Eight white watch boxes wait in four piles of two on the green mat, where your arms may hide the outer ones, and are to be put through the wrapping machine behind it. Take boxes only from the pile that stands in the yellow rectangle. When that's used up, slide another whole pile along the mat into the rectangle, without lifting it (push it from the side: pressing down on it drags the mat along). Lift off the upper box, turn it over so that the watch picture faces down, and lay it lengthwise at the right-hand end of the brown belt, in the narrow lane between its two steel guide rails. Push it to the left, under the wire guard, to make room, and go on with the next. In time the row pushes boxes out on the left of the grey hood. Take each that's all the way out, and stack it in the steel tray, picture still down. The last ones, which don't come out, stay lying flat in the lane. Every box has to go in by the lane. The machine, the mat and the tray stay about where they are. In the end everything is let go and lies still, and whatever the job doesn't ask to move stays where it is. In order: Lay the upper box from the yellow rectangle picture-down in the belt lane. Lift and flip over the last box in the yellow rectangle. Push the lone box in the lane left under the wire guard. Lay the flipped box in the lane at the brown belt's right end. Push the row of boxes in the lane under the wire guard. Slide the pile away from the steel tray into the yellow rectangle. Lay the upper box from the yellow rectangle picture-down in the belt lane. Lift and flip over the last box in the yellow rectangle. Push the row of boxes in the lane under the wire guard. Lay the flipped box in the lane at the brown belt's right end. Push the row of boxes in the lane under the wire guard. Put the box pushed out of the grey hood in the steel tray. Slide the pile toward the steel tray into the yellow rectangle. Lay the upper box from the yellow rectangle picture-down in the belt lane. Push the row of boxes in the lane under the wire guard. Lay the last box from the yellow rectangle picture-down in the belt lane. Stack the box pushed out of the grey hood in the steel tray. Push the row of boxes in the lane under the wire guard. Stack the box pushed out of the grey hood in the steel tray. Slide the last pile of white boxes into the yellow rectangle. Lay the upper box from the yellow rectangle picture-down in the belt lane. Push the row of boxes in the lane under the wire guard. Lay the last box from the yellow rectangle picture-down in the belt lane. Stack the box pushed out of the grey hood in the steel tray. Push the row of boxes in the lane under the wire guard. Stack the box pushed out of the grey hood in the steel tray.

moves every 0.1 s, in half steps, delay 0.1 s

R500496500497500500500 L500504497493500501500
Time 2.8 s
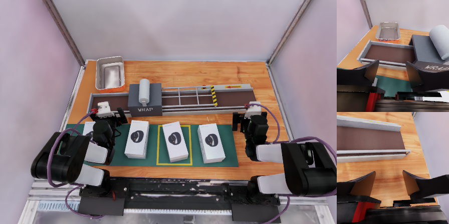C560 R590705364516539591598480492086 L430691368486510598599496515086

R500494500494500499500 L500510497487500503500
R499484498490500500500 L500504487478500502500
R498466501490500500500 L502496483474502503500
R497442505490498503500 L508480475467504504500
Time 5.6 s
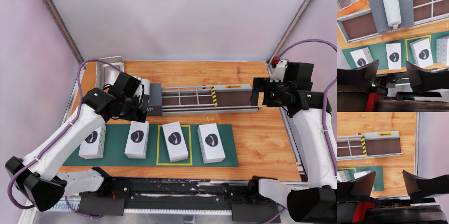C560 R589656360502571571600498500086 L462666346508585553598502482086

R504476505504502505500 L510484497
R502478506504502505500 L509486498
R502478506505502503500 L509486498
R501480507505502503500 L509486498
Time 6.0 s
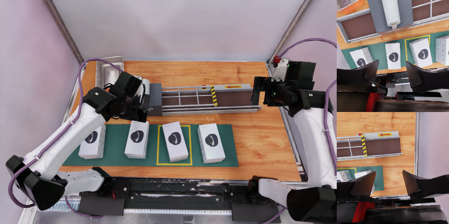C560 R589656360501571571600499499086 L463665346508585552598502482086

R501480504505502503500 L507486499
R501480504504502502500 L507488499
R501486504 L504492499
R501494502
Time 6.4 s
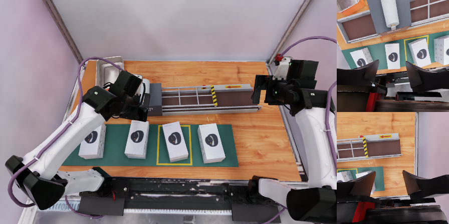C560 R589653361501569572600500499086 L463664346509584553598501481086

hold
R500506497
hold
hold
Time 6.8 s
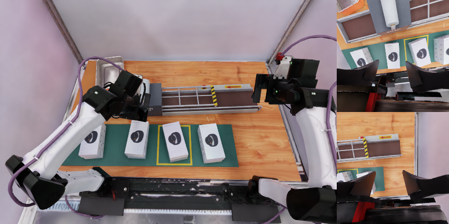C560 R589653361501569572600500499086 L464664346509585552598501481086

hold
L507502502502494493500
L514504504506488488500
L536516500505480478500
L553526496505474471500
L568540486502472465500
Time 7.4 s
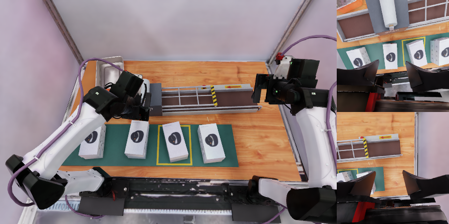C560 R589653361501569572600500499086 L467664346511584553599496486086

L574546484500468462500
L577546484503466459500
L577544487505462458500
L575544488505460458500
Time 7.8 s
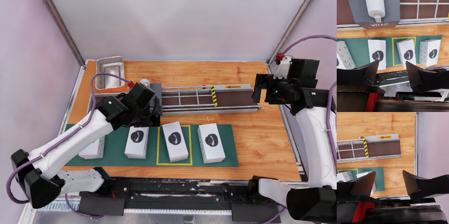C560 R589653361501569572600500499086 L478672341518584552598481496086

L571538492505460458500
L550526501506466467500
L541524503506470472500
L535522505507474477500
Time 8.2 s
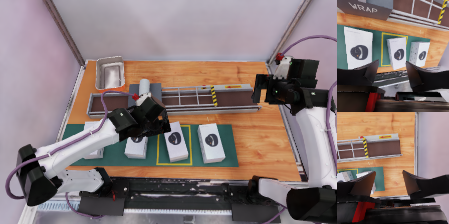C560 R589653361501569572600500499086 L488678337525581553593465510086

L531526501505478481500
L526528500505480483500
L512522506504484489500
L507526505503488495500
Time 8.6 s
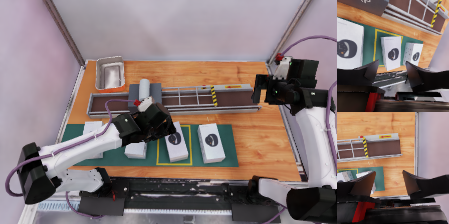C560 R589653361501570572600500499086 L494680335529578555588456517086

L500526503504490499500
L500530500503492500500
L497532497503494503500
L497532497503494503500
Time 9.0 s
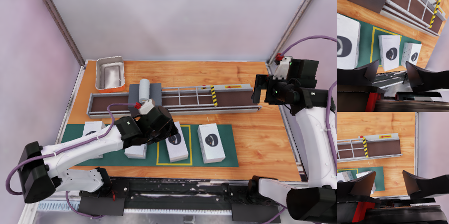C560 R589653361501570572600500499086 L496682334530578556586453519086

L497532497503494503500
L494530499503494503500
L493524503503494503500
L489520506504494505500
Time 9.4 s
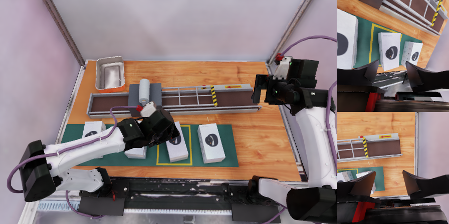C560 R589653361501570572600500499086 L497684333530578555586453520086

L488518507504496505500
L488518507504496505500
L488518507504496505500
L489516506504496505500
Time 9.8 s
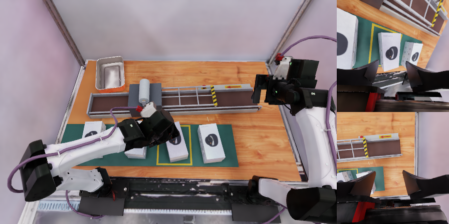C560 R589653361501570572600500499086 L497684333529578556586453521086

L491510505
L495504504
hold
hold
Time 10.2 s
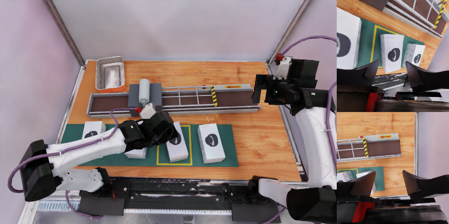C560 R589653361501569572600500499086 L495686333527577557586454521086

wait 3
L507512502498502504500
L512526506499502508500
L519544505495502517500
L524552504494502521500
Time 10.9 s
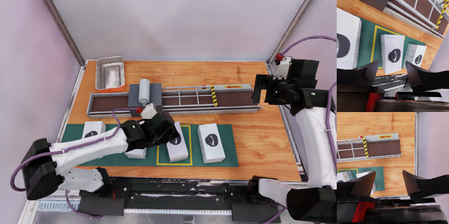C560 R589653361501569572600500499086 L496689334525579557588457522086

L521532504497502515500
L519502508
L517476512506500495500
L517470512507500492500
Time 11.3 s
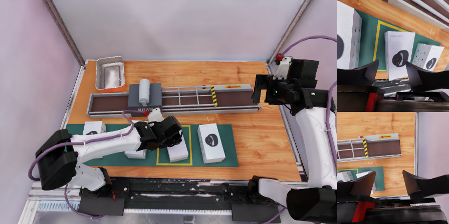C560 R589653361501569572600500499086 L496698333516583553592468522086

L516472510505500493500
L515474509505500493500
L509482505
L503494500
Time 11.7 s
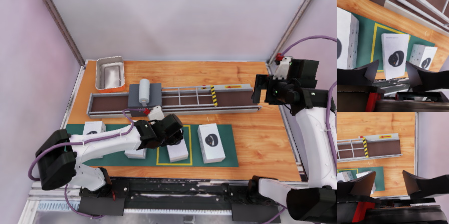C560 R589653361501569572600500499086 L499695334519582555591465522086

L499508498498500507500
L497520497496498514500
L503528497493498523500
L501540494489498534500
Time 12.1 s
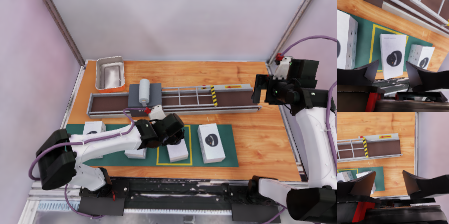C560 R589653361501569572600500499086 L500694335518581556591465521086

L497544493485498543500
L488540492485498548500
L481534492486498550500
L478532492486498550500
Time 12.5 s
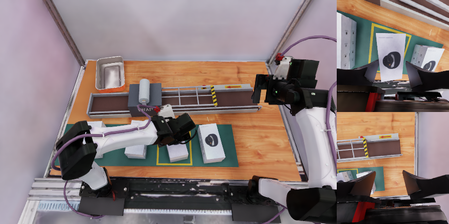C560 R589653361501569572600500499086 L503697335505585552596481522086

L477530493488500546500
L475528494489500540500
L467524491491500528481
L459520487493500516481
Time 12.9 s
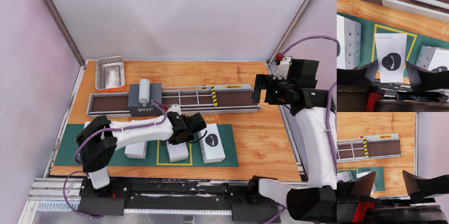C560 R589653361501569572600500499086 L504699336491587549598498522084

L459516487494500512486
L457518485495500509489
L462506485493500508489
L469494484493500503489
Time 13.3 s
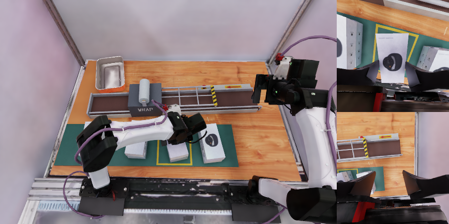C560 R589653361501569572600500499086 L503699336491587549598498522079

L477480488493502498490
L487464490495502491490
L499454493495508478490
L510452497495512471490
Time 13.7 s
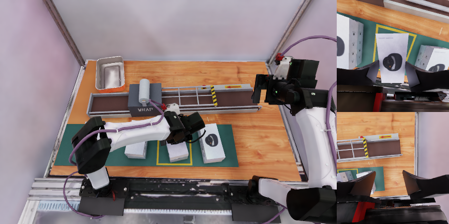C560 R589653361501569572600500499086 L503695335495587550598494521079

L522458502493516462490
L534466511492520455490
R493500501502500509500 L545474515493522449490
R484500500501500517500 L555474517493524447490
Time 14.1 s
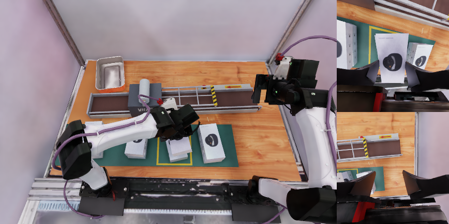C560 R589653361501569572600500499086 L506687337513586549595476517079

R472502500499502531500 L562468519495526443490
R463502499500504544500 L567460523497526438490
R459504497500504554500 L570454523497528436490
R456506497498506561500 L570448523498528434490
